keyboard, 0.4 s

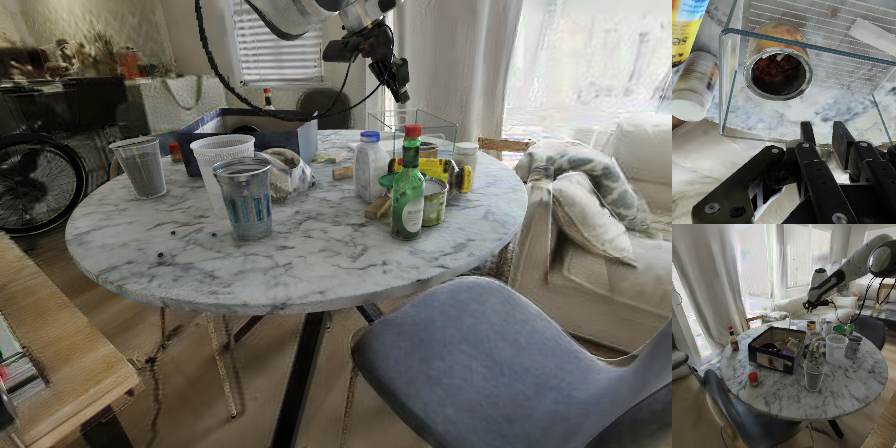R 144 94 798, 46 87 18, -35 0 94, 22. Camera 275, -2 46 89, 100 4 0

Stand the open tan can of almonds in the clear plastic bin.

> x1
